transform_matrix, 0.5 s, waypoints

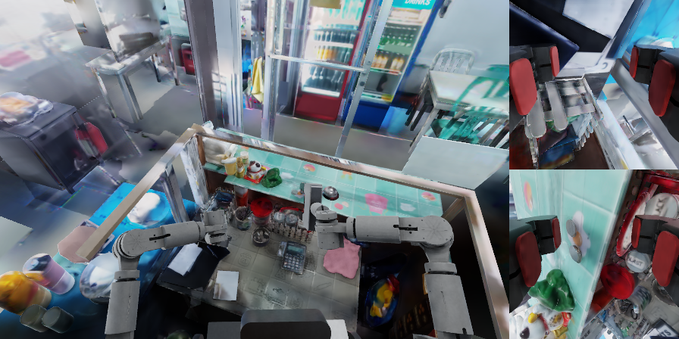R 677 -197 257, 68 -5 -73, -72 8 -69, 106. L 597 321 64, 48 34 -81, 8 90 43, 106. Camera -79 59 1241, 70 -2 -71, -2 -100 1
right matrix: -0.090 -0.723 0.685 0.677 -0.996 0.075 -0.051 -0.197 -0.014 -0.687 -0.727 0.257; gripper: 0.106
left matrix: -0.872 0.083 0.482 0.597 0.273 0.900 0.340 0.321 -0.406 0.428 -0.808 0.064; gripper: 0.106

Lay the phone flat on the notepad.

right matrix: -0.082 -0.724 0.685 0.675 -0.997 0.065 -0.050 -0.196 -0.008 -0.687 -0.727 0.258
left matrix: -0.871 0.086 0.484 0.587 0.272 0.905 0.328 0.307 -0.409 0.417 -0.812 0.060
